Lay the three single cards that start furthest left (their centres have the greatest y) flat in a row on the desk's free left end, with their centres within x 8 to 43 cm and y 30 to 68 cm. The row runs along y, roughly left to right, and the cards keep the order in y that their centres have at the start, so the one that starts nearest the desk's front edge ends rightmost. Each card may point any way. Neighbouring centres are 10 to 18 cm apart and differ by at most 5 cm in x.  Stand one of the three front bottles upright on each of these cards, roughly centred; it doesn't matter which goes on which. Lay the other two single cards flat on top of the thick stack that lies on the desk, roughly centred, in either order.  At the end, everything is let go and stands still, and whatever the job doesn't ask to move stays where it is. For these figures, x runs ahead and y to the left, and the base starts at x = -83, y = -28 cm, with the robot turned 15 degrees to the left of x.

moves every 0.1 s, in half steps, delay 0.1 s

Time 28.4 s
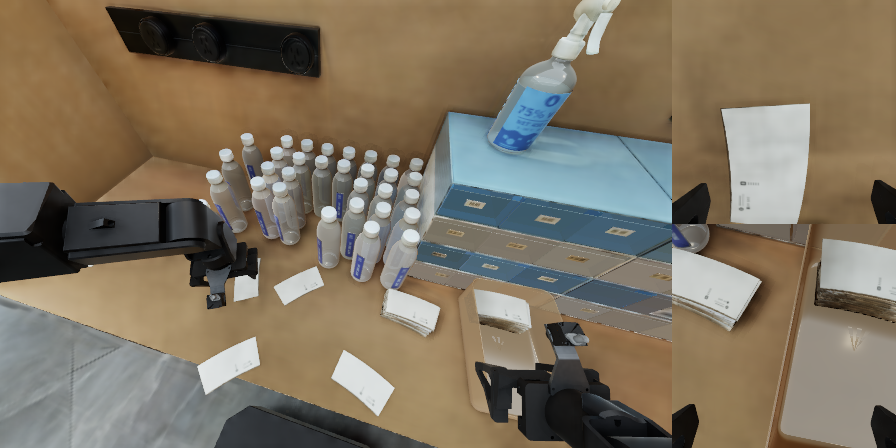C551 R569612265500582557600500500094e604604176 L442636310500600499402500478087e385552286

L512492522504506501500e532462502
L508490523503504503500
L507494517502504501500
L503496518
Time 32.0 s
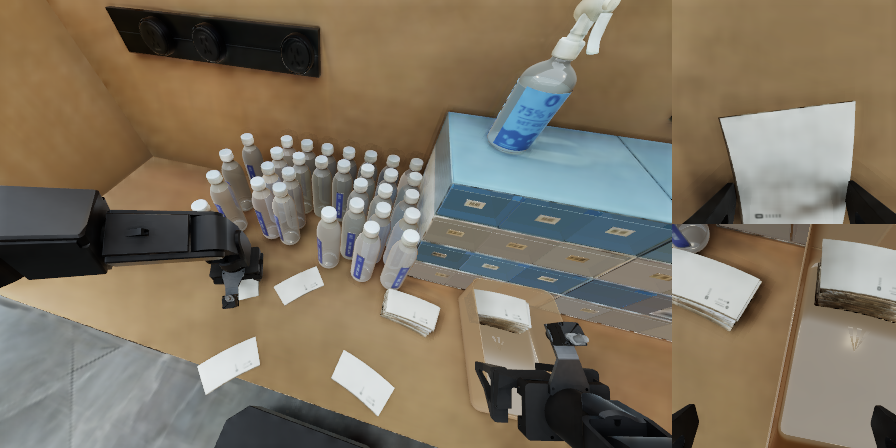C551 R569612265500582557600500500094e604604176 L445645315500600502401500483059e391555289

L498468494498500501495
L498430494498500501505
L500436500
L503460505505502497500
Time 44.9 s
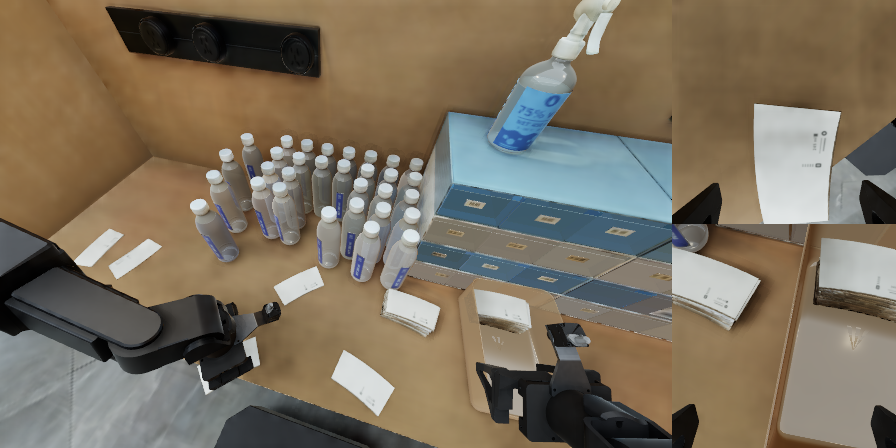C551 R570612265500582557600500500094e604604176 L452635273500600500549500413075e385556287

hold
hold
L502518499
L502538499
L499552498499502502500
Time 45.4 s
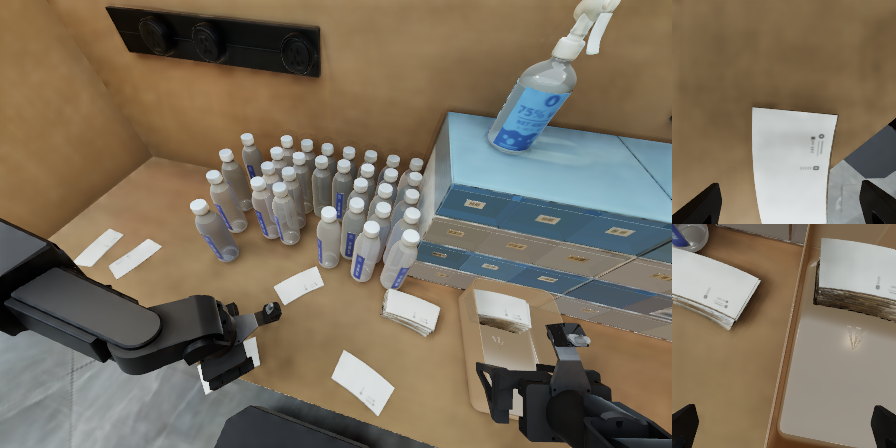C551 R570612265500582557600500500094e604604176 L453636273502600501549500413075e386558287

L497558497497502505500
L498542507
L499528511
L499522511e501526504
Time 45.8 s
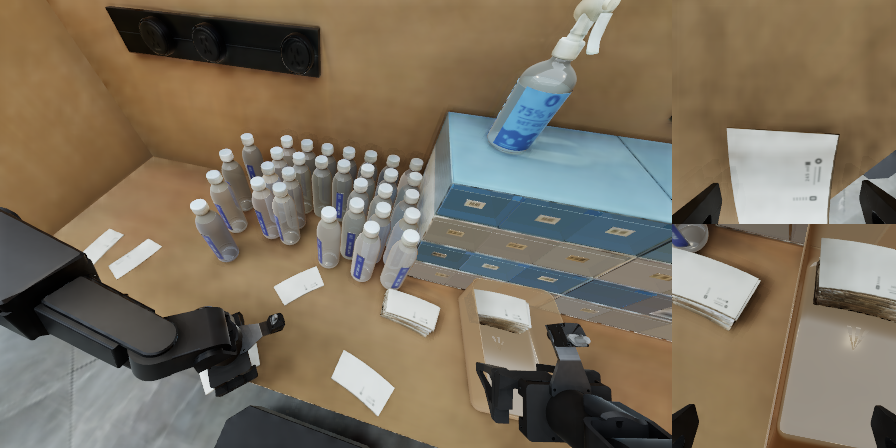C551 R570612265500582557600500500094e604604176 L453643271501600499547499412075e388563289

L498524509e499530504
L500520506499496502495
L500508515502496501495
L499508513502496501490
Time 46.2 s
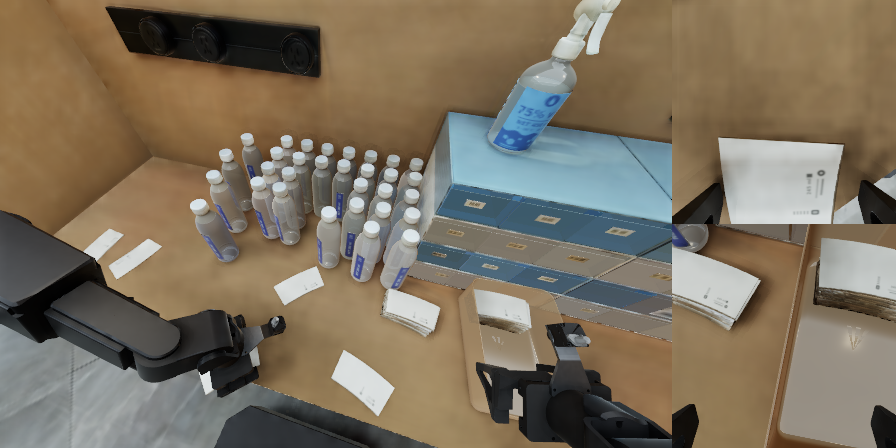C551 R570612265500582557600500500094e604604176 L453645271499600499547500412070e388565289

L499508511500496500490
L501508510500498500490
L499508511501496502490
L498508509502496501490
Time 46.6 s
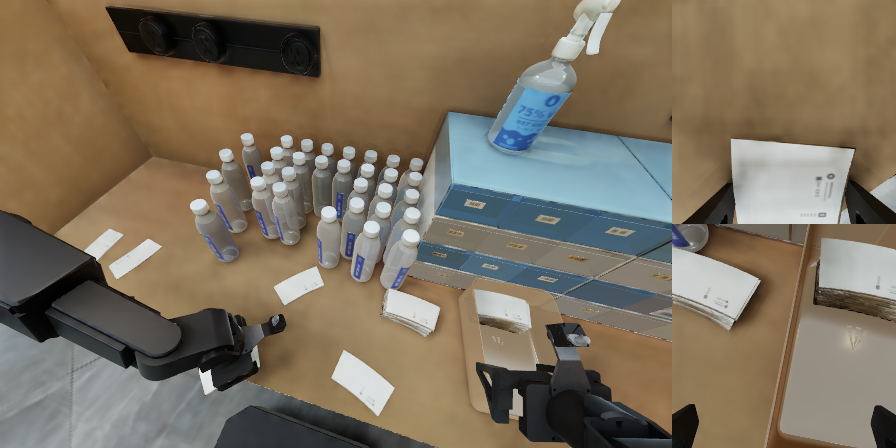C551 R570612265500582557600500500094e604604176 L453645271499600499547500412059e388565289

L500508506500498500495
L500508506500500500495
L500470506500498500495
L498432507502496499505
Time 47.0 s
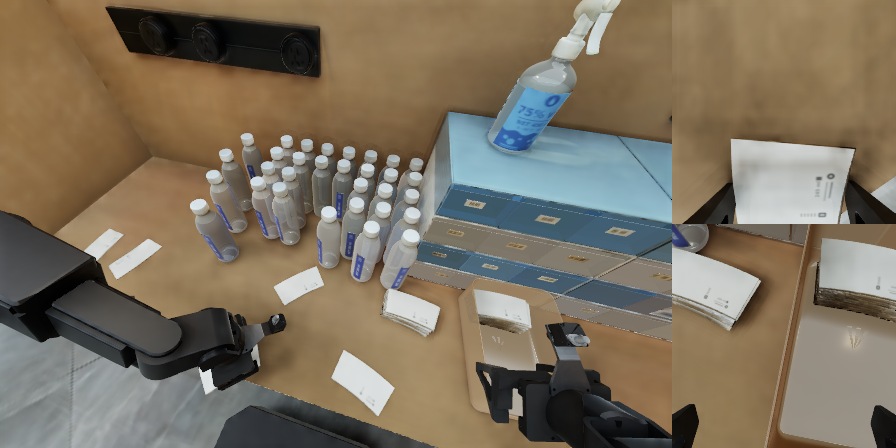C551 R570612265500582557600500500094e604604176 L453645271499600498547499412059e387564289

L502440508
L502466508505500497500
L495494495
L495498495
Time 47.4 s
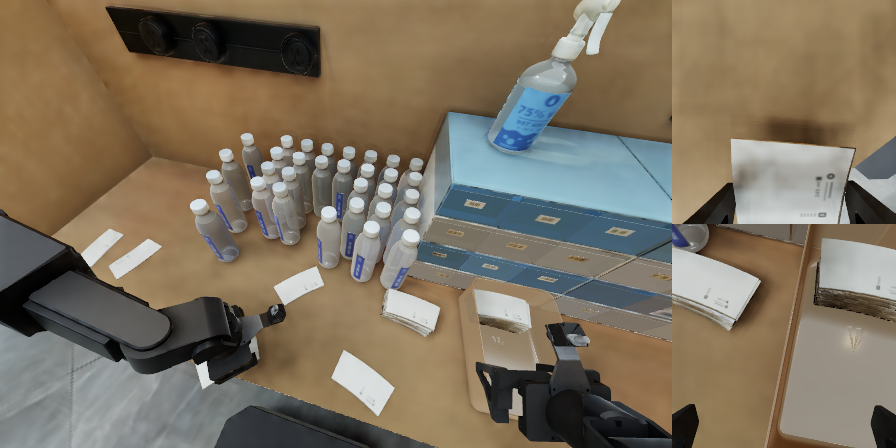C551 R570612265500582557600500500094e604604176 L454637273500600501548501412059e386560288

L495500495
L495500495
L495498495
L495498497
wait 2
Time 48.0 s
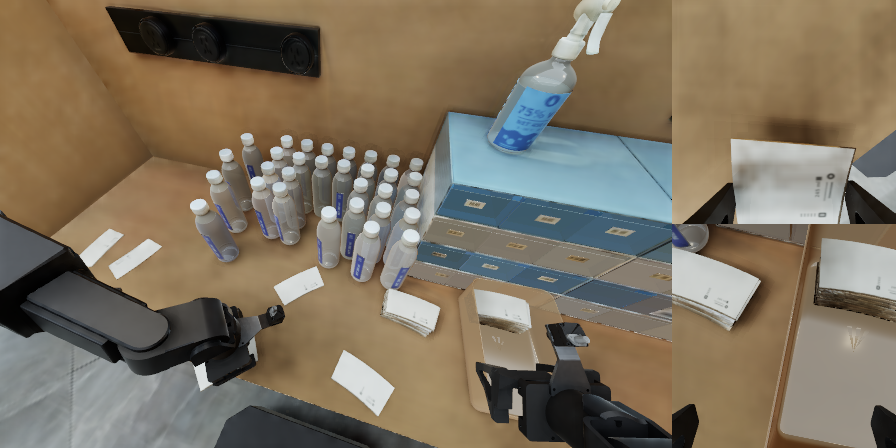C551 R570612265500582557600500500094e604604176 L453637273500600500548500412059e384560287

hold
L472500503500494500500
L446500508500486500500
L428502511500482500500
L433498512502484499500
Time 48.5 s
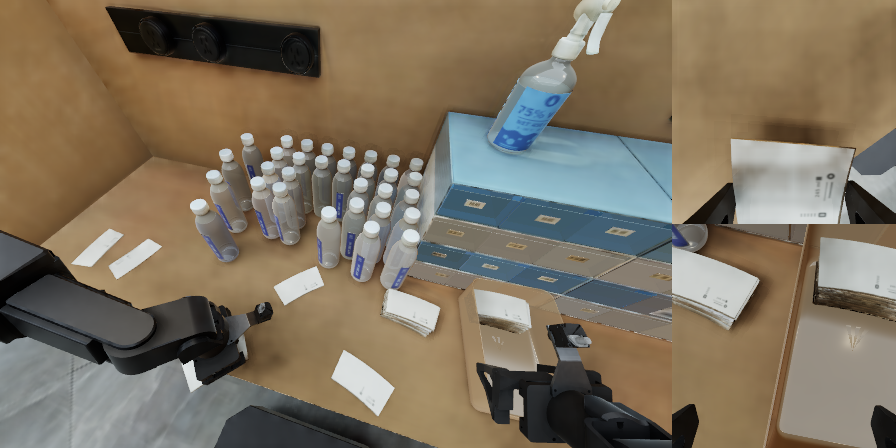C551 R570612265500582557600500499094e604604175 L445638273499600497555498417059e376560283

L434496516504484501500
L434496516504484501500
L434498516504482499500
L434496516504482499500
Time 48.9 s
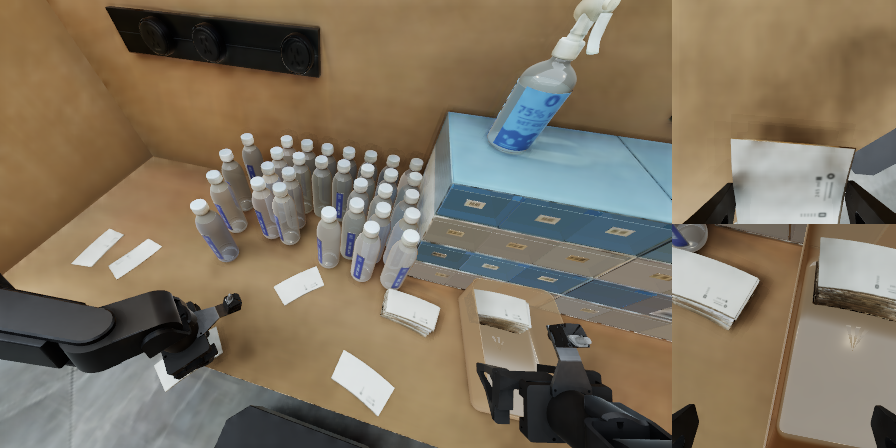C551 R570612265500582557600500499094e604604175 L431638275500600498565499424059e362560272

L435498519502482501500
L434498526502480501500
L436498538504478501500
L433498551506474500500
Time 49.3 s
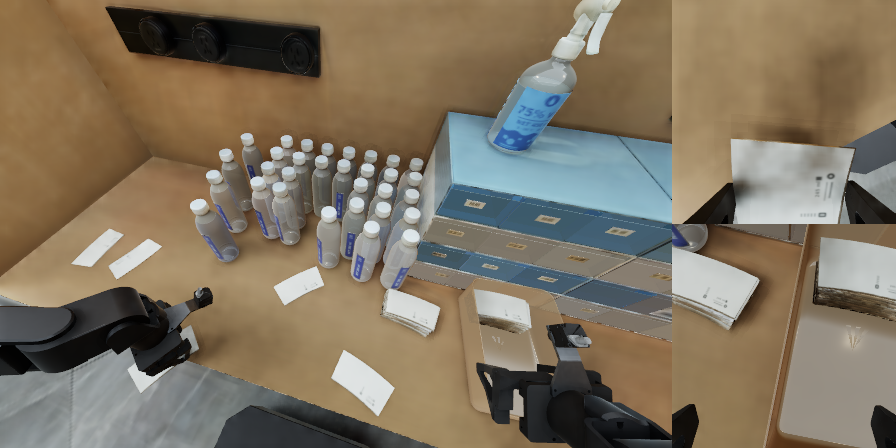C551 R570612265500582557600500499094e604604175 L419638276501600497573497431059e351560261

L439498560507474502500e467510455
L443500565505474503500
L455502572504476501500
L456504574501474502500
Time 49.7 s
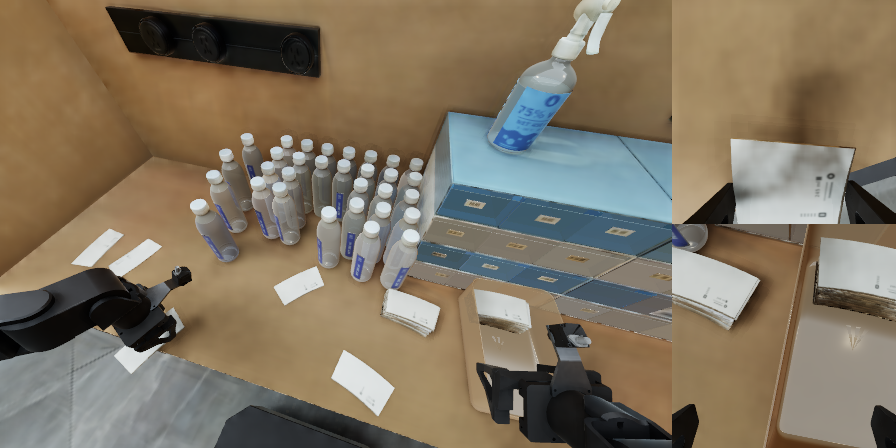C551 R570612265500582557600500499094e604604175 L409637286500600500582500443059e345561253

L465502578501474502500
L471500584502476501500
L483500583502478501500
L490500586503480503500
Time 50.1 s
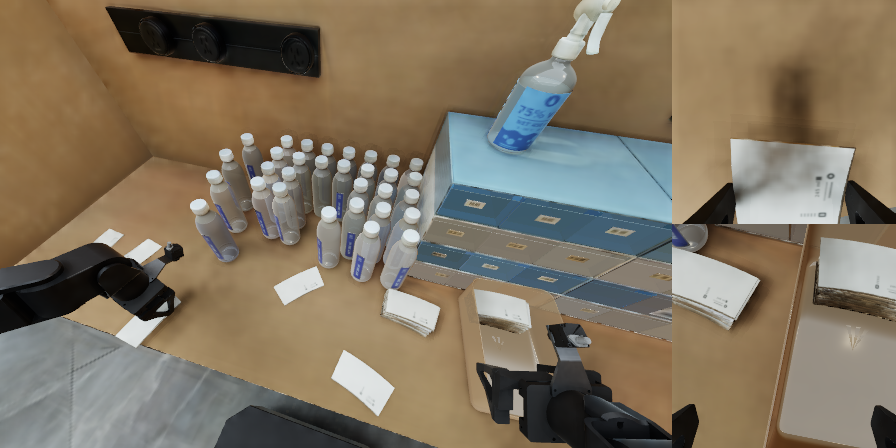C551 R570612265500582557600500499094e604604175 L403637298500600499590499456059e346561255

L493502583502482501500
L491502583502480501500
L489502584502480501500
L494502585502482501500
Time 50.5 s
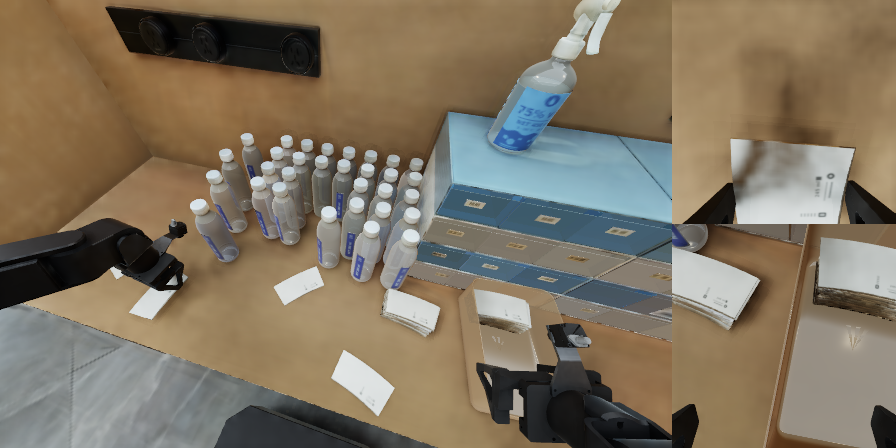C551 R570612265500582557600500499094e604604175 L402637312500600499595499468059e351560261

L487504576501484502500
L481508569501486502500
L483508546501490502500
L480510534
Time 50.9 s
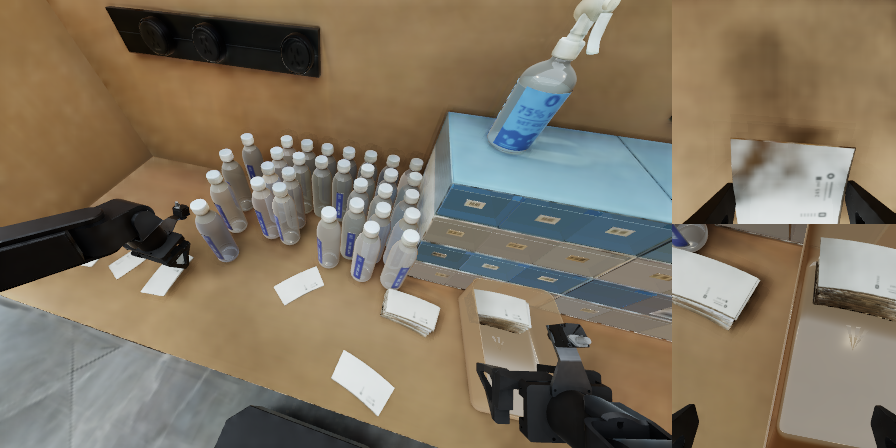C551 R570612265500582557600500499094e604604175 L399638323500600500597500476059e355560266

L482512532
L481512530
L486514524
L489516522e514496513
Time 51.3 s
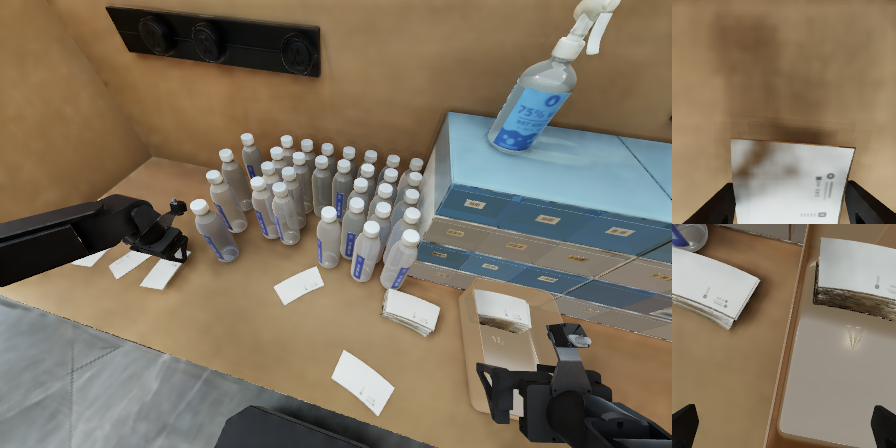C551 R570612265500582557600500499094e604604175 L396639327500600499597500476059e356561267

L491516519e514496515
L488512516
L495506520
L500508516
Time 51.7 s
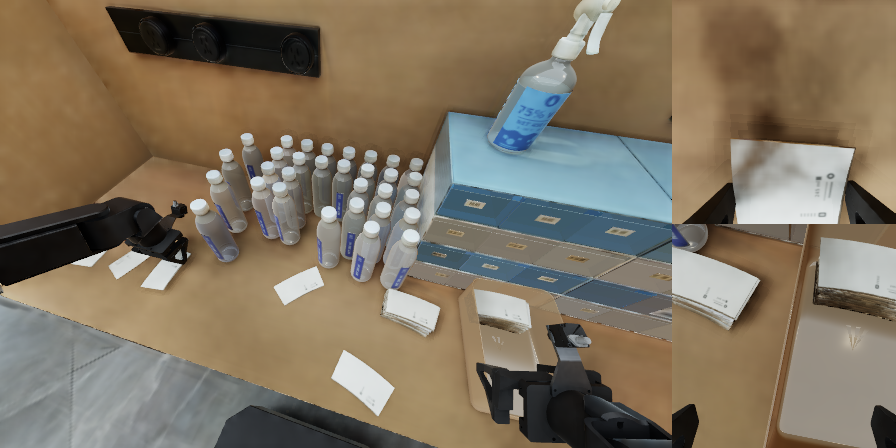C551 R570612265500582557600500499094e604604175 L394642328500600499597500476059e357561268

L501512512
L503512510
L500512508
L502508508
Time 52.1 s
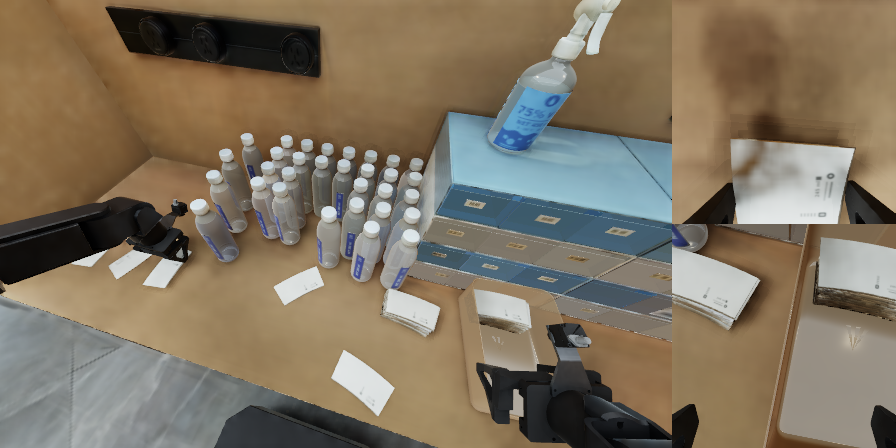C551 R570612265500582557600500499094e604604175 L394643329500600500597500476059e357561268

L502506508
L502506508
L502506508
L502506508
L501504504
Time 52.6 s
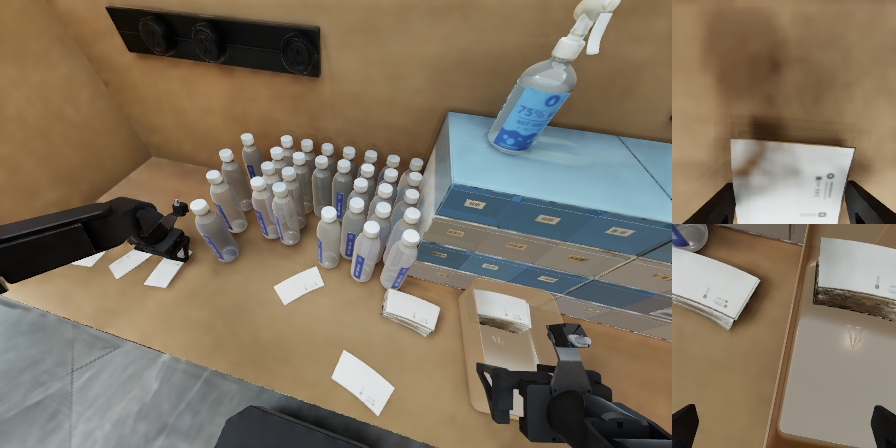C551 R570612265500582557600500500094e604604175 L394644329500600500597500476059e358562269

hold
hold
hold
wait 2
L500500500500500500517
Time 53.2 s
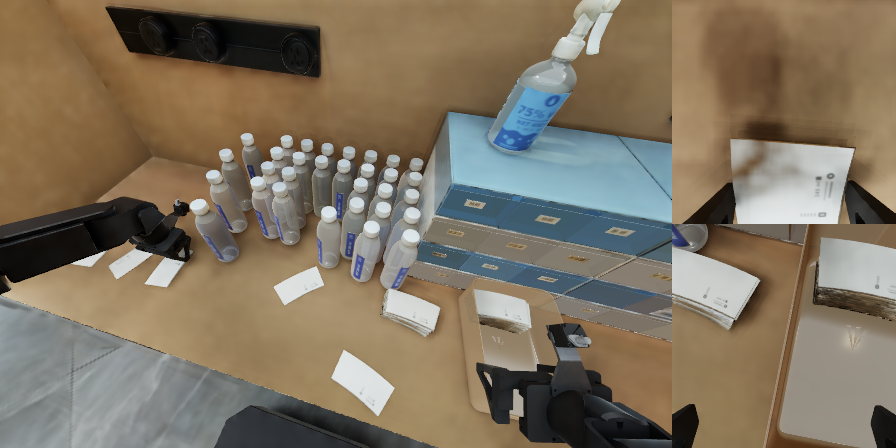C551 R570612265500582557600500500094e604604175 L394644330500600500597500476059e358562269

L500500500500500500517
L500500500500500500511
hold
hold
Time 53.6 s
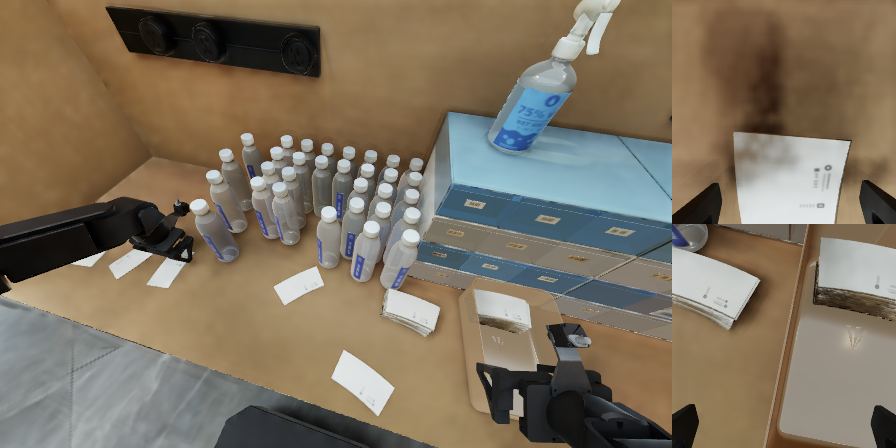C551 R570612265500582557600500500094e604604175 L394644330500600500597500476075e358561269

hold
L501472496
L504444493502502499500
L516440475512506497500
L526446456519510493500
L528464433515514494496
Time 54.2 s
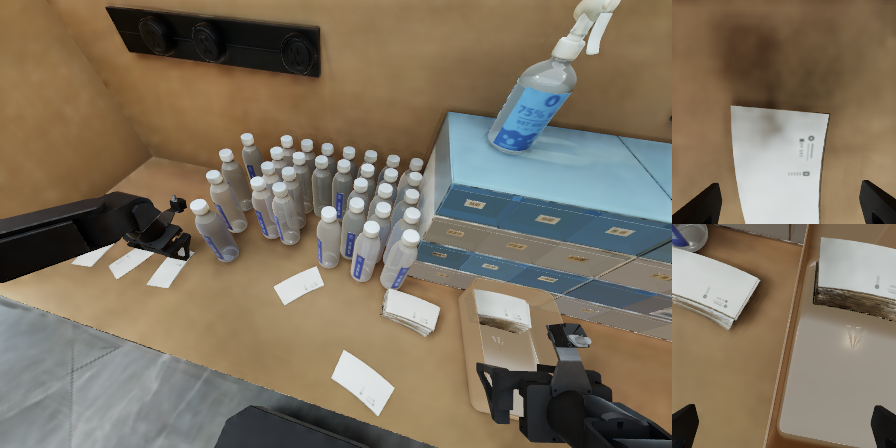C551 R570612265500582557600500499094e604604175 L396637325500600503597500475075e355559265

L533464431515514494500
L541460435519514493495
L538460434519514493500
L543460437519516493500
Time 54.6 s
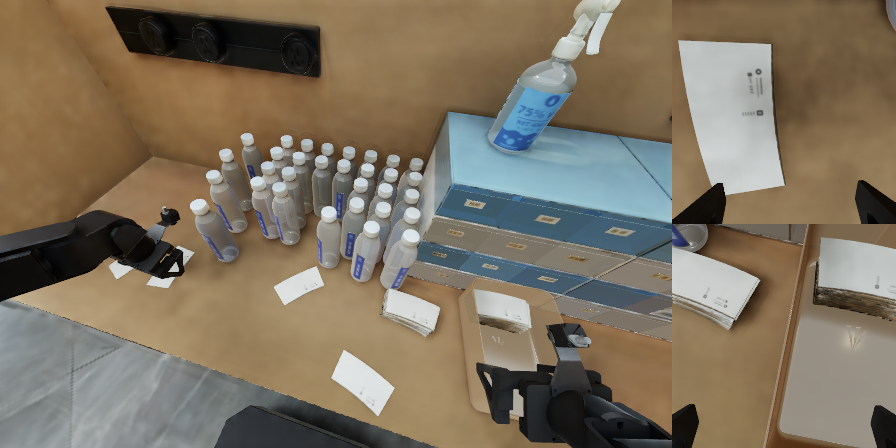C551 R570612265500582557600500499094e604604175 L402633313504599511595500469069e349559257

L549458442521516492500
L557454452522518490500
L560454459522518490500
L564452475522516490495
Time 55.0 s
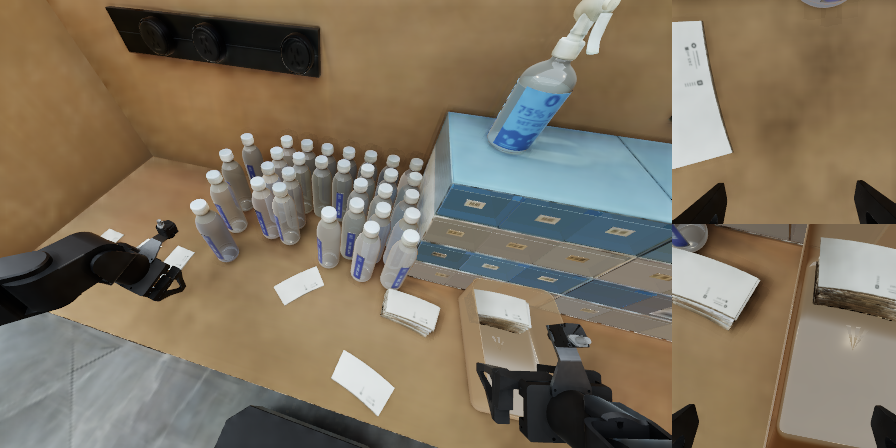C551 R570612265500582557600500499094e604604175 L411628304510597522592499461069e346559254

L568452484522516490495
L573452495520516490500
L579454500518518491500e524500535
L577454509518516491500e526502536
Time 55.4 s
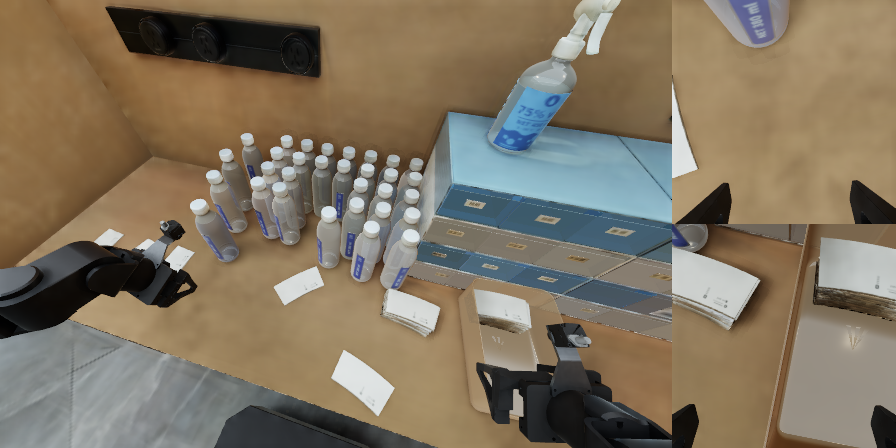C551 R570612265500582557600500500094e604604175 L423620304518592534589499454064e349558257

L573464510516514492500
L569468511515514494500
L570464514516514492500
L568464515516512492500
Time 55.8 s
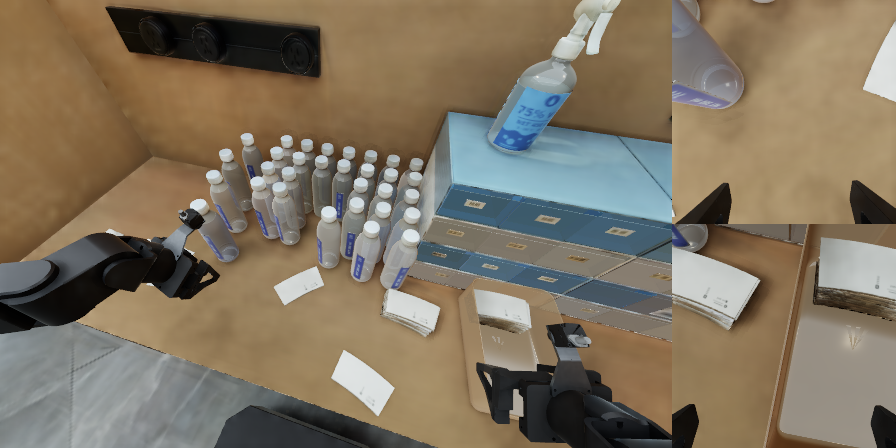C551 R570612265500582557600500500094e604604175 L437614308526587541585500447064e355557265

L566466515514510492500
L567468517514510490500
L564468522514510490500
L560468523512508491500
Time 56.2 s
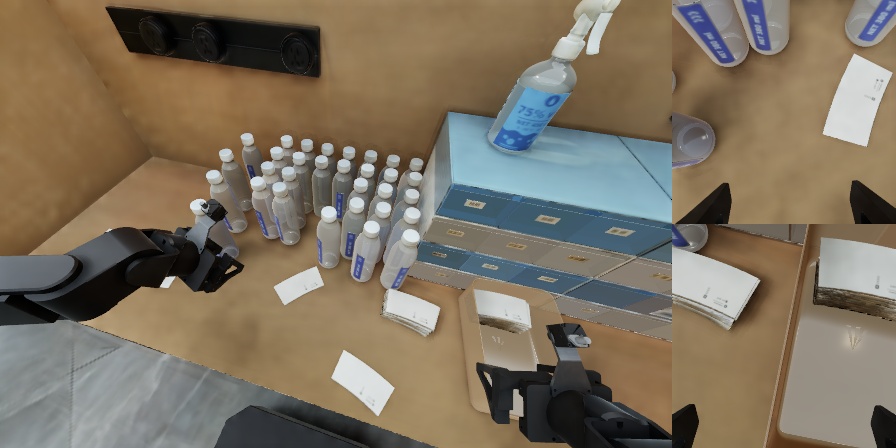C551 R570612265500582557600500500094e604604175 L450608311534581547581500441064e362557272

L562466523512508491500e535512530
L564466522512508491500e535514530
L562468525513508488500
L563462527515508488500
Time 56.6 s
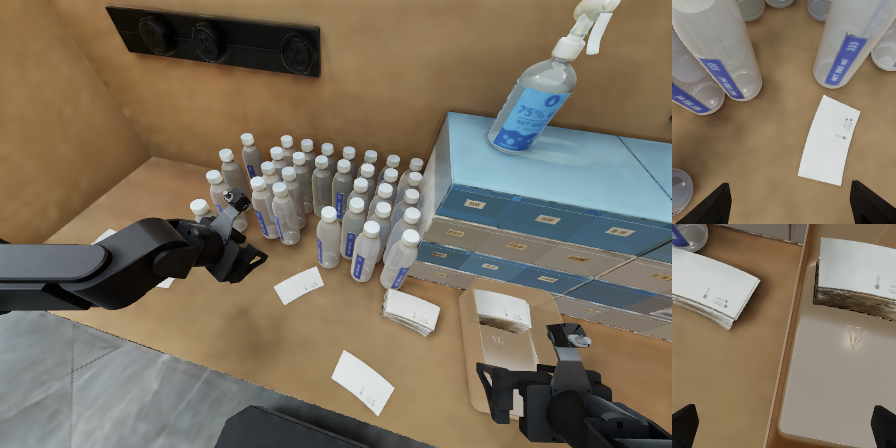C551 R570612265500582557600500500094e604604175 L463603314542576550577500436064e370558278

L561460527515508488500
L563462527513508488500
L561464527513508488500
L536474519509504494500
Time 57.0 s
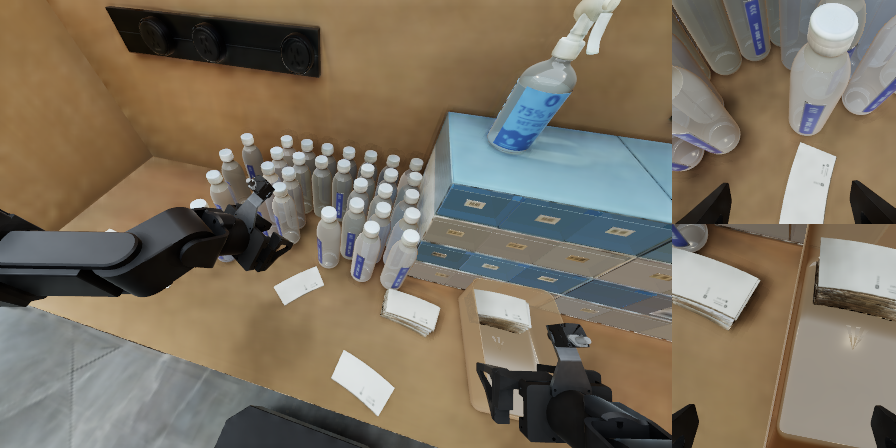C551 R570612265500582557600500500094e604604175 L476597319552567553572499431064e377558283

L527478518507502494500
L532474518511504493500
L540472518511504493500
L523482510505502495500
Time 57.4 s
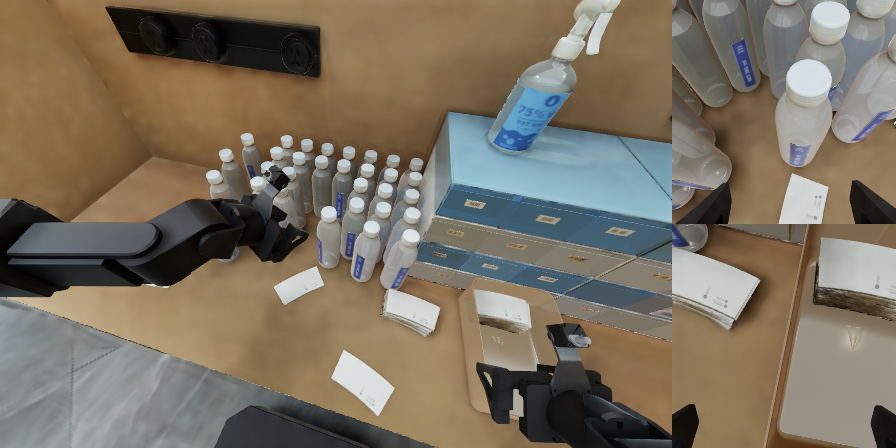C551 R570612265500582557600500500094e604604175 L482594321555564554570500429064e381558285

L517482510505502495500e508512506
L516482512507502494500
L519484509505502495500
L517482508505502497500
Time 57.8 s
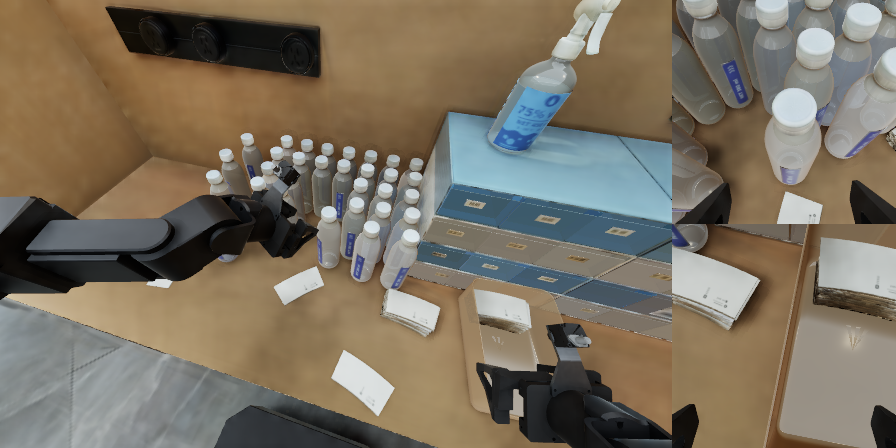C551 R570612265500582557600500500094e604604175 L486593322558562554568499427064e384559287

L515480509505500497500
L513482509507500496500
L515480509507502494500
L513482509505502497500
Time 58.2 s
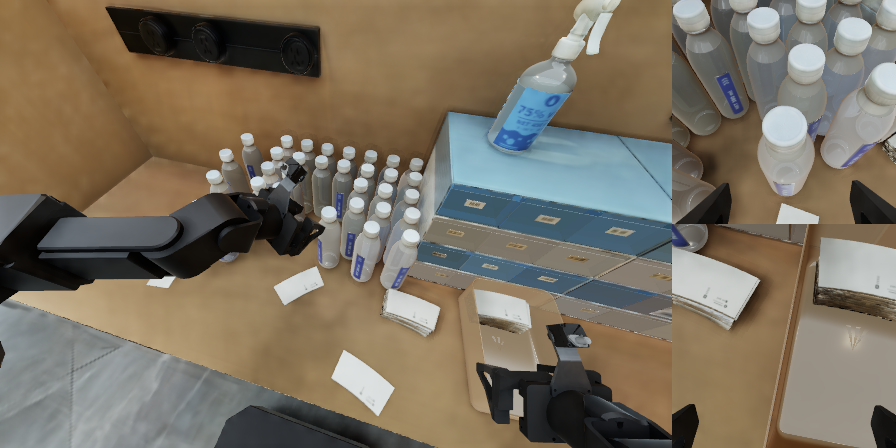C551 R570612265500582557600500500094e604604175 L489592323560559554567500426064e386560288

L506486509
L503488503
L499488502
L499488502
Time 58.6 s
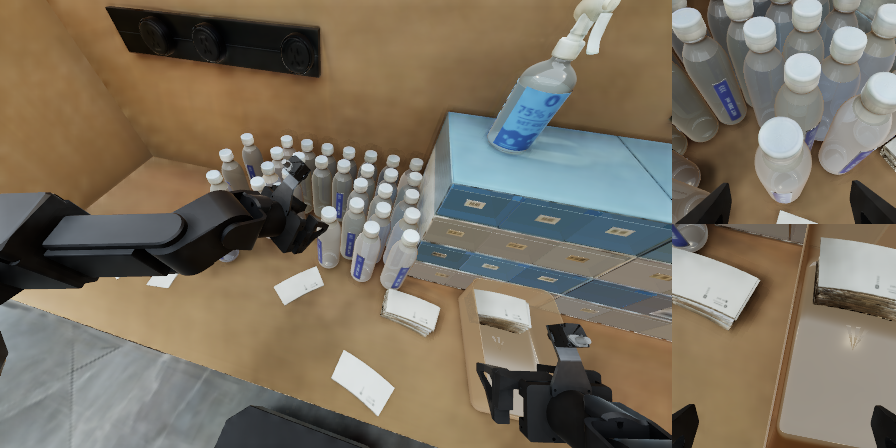C551 R570612265500582557600500500094e604604175 L490591324560559554567500426064e386560288

L501488502
L499488502
L501490502
L501492502
L500494500
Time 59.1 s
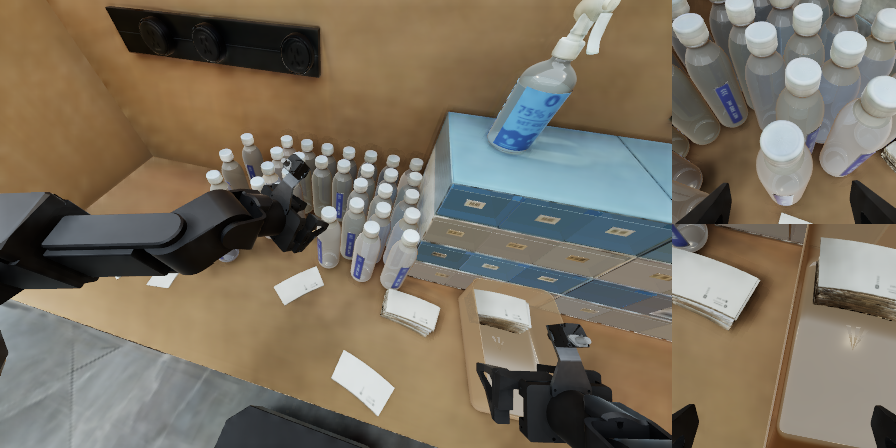C551 R570612265500582557600500500094e604604175 L490590324560558555567500426064e387560288

L500496500
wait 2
L506514509
L515530519
L519546526
L519556526
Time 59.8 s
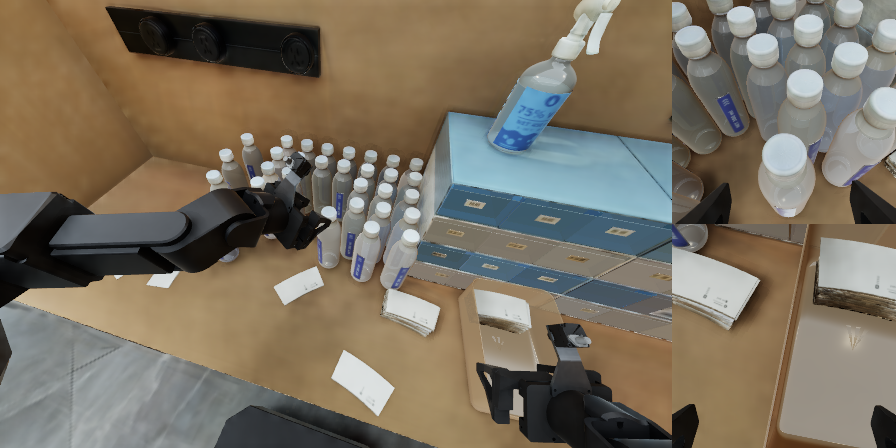C551 R570612265500582557600500500094e604604175 L493592327562556555567501425064e388561289

L519546526
L520536528
L521524525
L519522524
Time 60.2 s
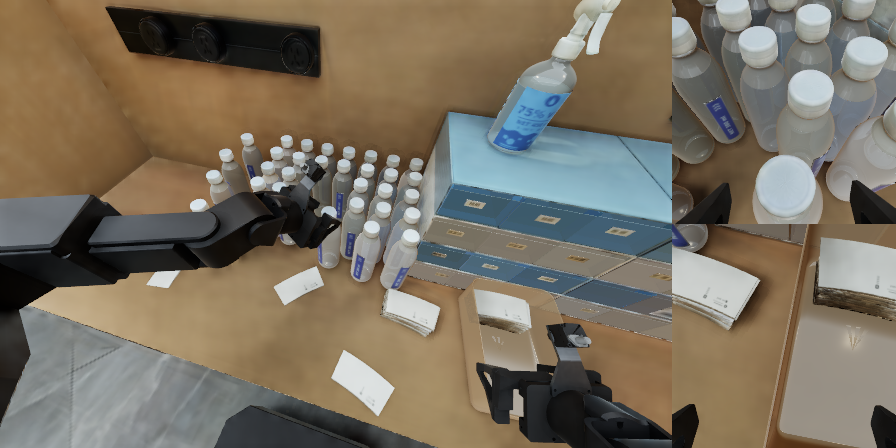C551 R570612265500582557600500500094e604604175 L497597331561557555567500426064e393564291

L510518516498498501481e514516507
L502516508498498501481e507516504
L498516501496498501492
L499508502
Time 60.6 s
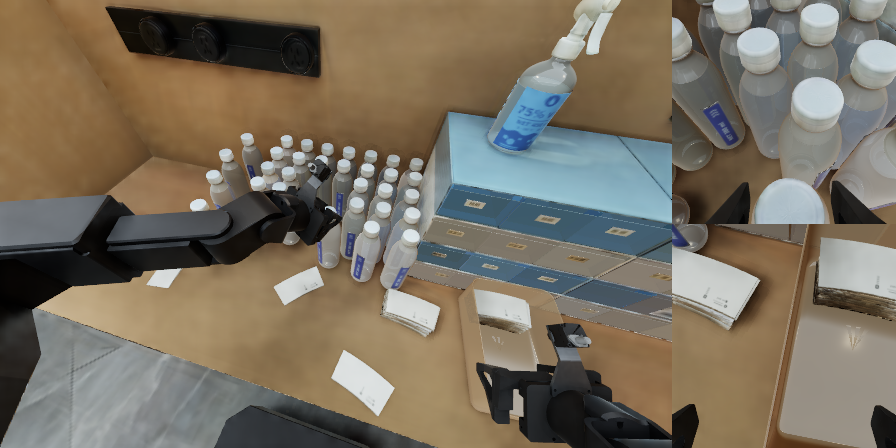C551 R570612265500582557600500500094e604604175 L498599333561557555567500426044e395565292

L501504502
L502504501
L501504502498500501467
L502504499498500501467
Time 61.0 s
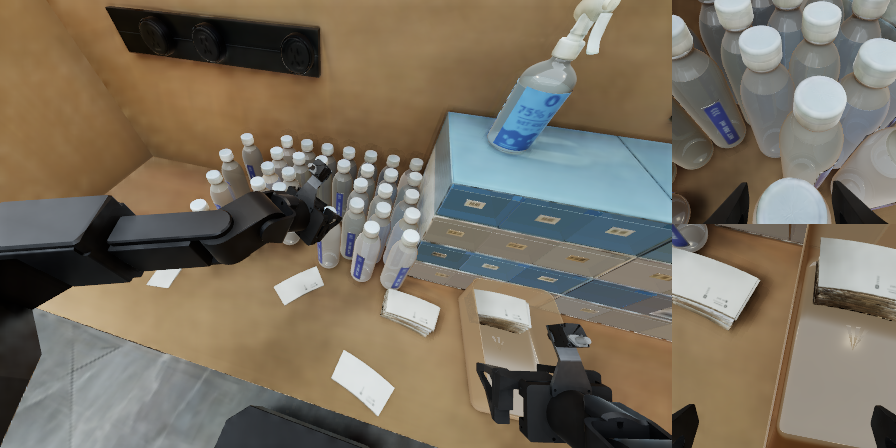C551 R570612265500582557600500500094e604604175 L498599333560557556567500426032e395566292

L500504500498500501480
L502504499498500501481
L500504500500500500481
L500504500500500500481
L499494498499500498490
L499484498503500495490
L500462500503500497490
L498442499500500500490
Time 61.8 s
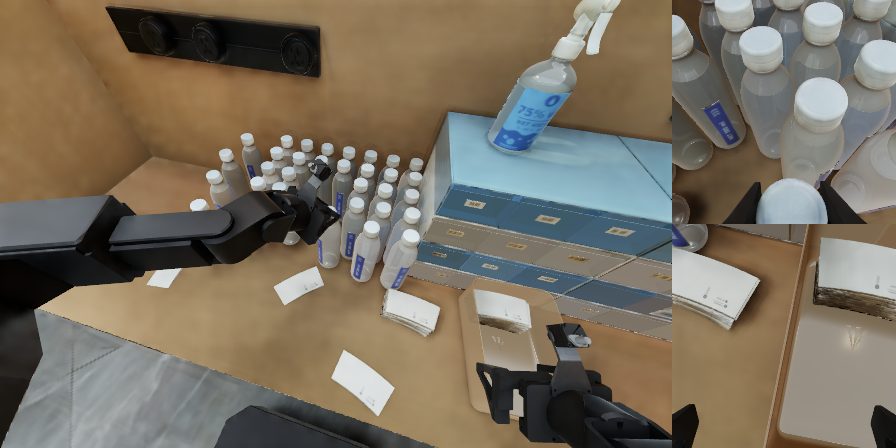C551 R570612265500582557600500500094e604604175 L498599333560558555568500426031e395565292

L500446500
L503448505507500496490
L503462505507500496490
L503466503507500496490
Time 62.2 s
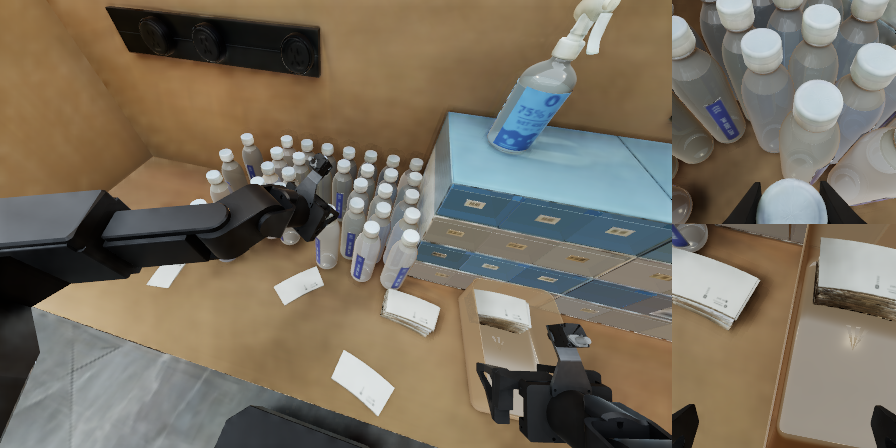C551 R570612265500582557600500500094e604604175 L498596333559560554568499426031e395564292

L503466503507502496490
L505466503505502497490
L501470504505500497490
L501480504
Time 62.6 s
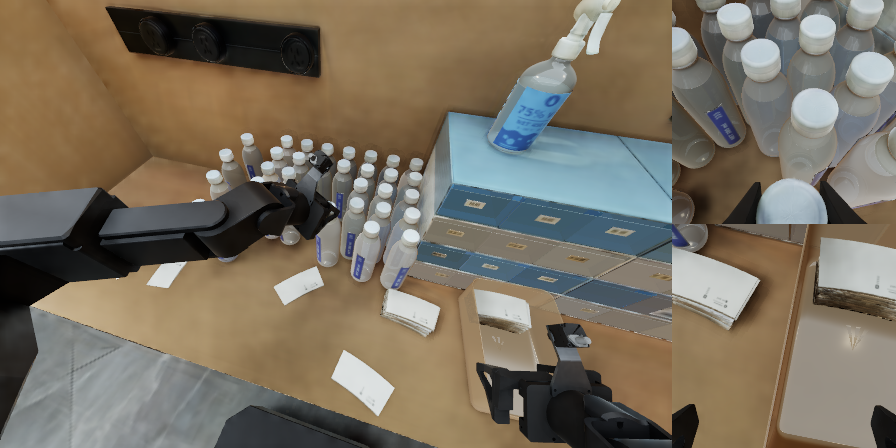C551 R570612265500582557600500500094e604604175 L498593333560558555567500426031e395563292

L500494500
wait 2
L483498492
L469498483
L449498470500496500490
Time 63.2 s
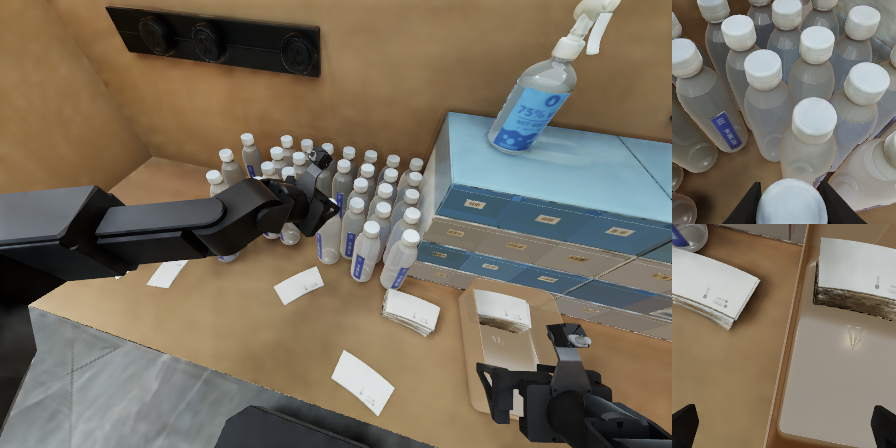C551 R570612265500582557600500499094e604604175 L497592332561557555567500426031e392562291

L434500464500492500490
L436500453500494500490
L439498450500496500490
L439498450500496500490
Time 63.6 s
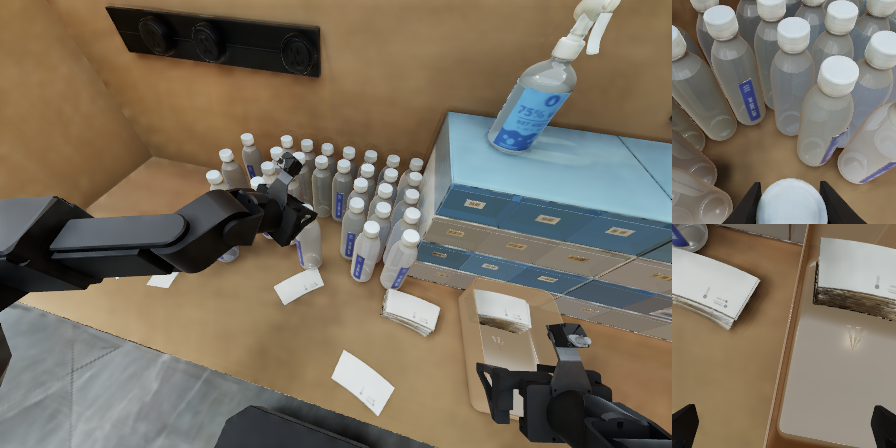C551 R570612265500582557600500499094e604604175 L484592327556558560573500431031e383562287

L438498452500494500490e445514473
L438500452500494500490e445516471
L440504454501494498490
L436516453499494502490
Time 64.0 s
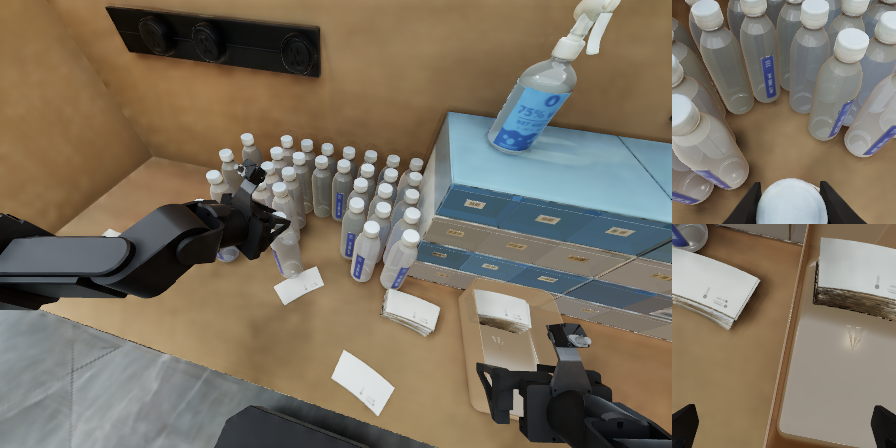C551 R570612265500582557600500499094e604604175 L471591320552557564578499437031e373563281

L436514453499494502490
L436510455500494500490
L436508455500494500490
L432508462498492501490
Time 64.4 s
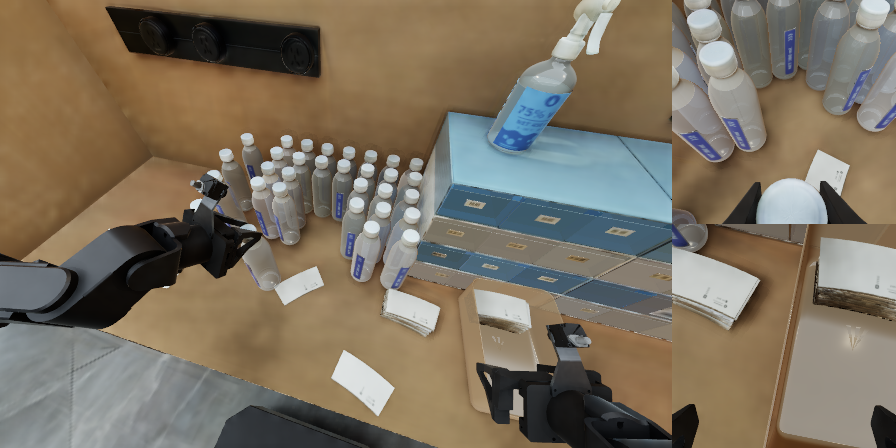C551 R570612265500582557600500499094e604604175 L459591313548557567581499442031e363563274

L431512467499492502490
L426510480499490502490
L426512487496490501490e442518439
L425510499498490501490e444520436
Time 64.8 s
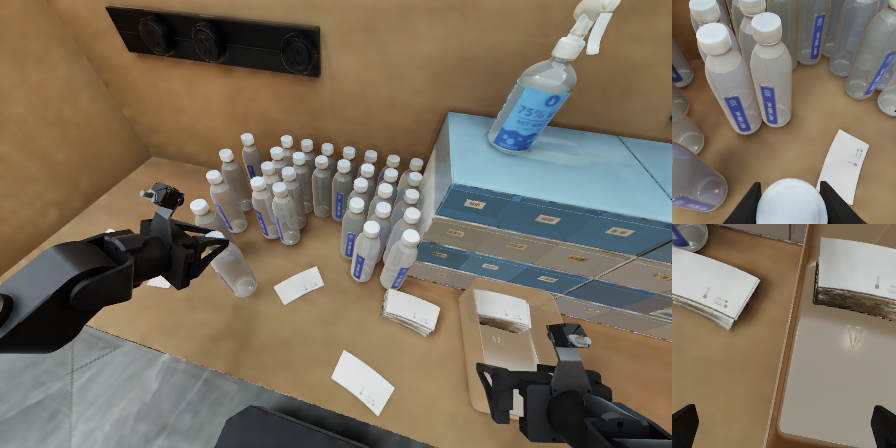C551 R570612265500582557600500499094e604604175 L445590310543557570585500448031e353564264

L427512507498490501490
L423514514498488501490
L423508523498486501490
L416512527496482501490
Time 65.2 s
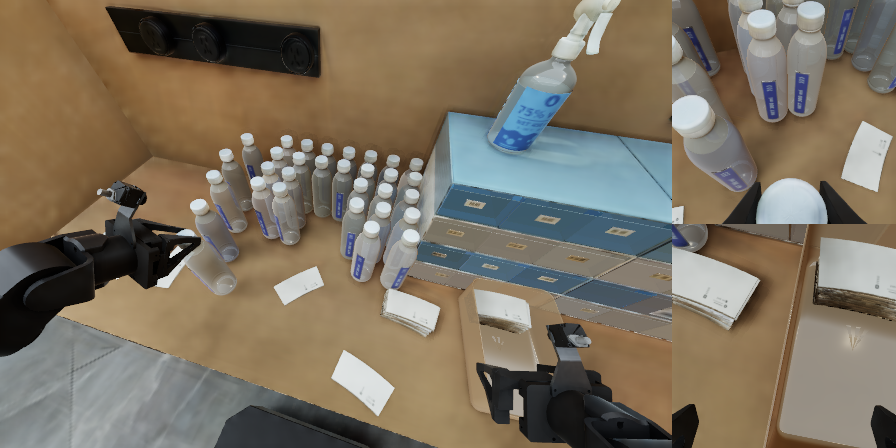C551 R570612265500582557600500499094e604604175 L433590312540556573587500452031e344565252

L418514526496484501490
L417512524496486501490
L415514525496484501490
L414512527496482501490
